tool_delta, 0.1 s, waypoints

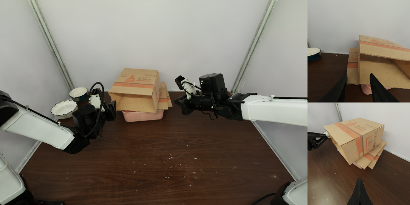R 101 385 474, -60 47 65, 73 0 68, 0. L -209 422 507, 13 6 99, 98 -17 -12, 49. Camera 582, 0 64 77, 100 0 0

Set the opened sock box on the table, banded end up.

R500500500499499501500 L507499520500500501498
